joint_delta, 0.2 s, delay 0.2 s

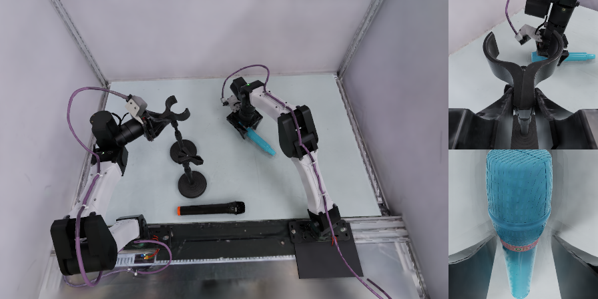R joints 27 140 119 -62 -2 -16, 423 -99 18, 10 9 -99, 68 -74 0, 62. L joints 5 64 39 16 54 6, 328 197 259, 64 -77 -6, -77 -64 1, 19. Camera -181 15 937, 49 -1 -87, -4 -100 -1

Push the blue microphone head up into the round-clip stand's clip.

R502500489513497513446 L500503498497500501481
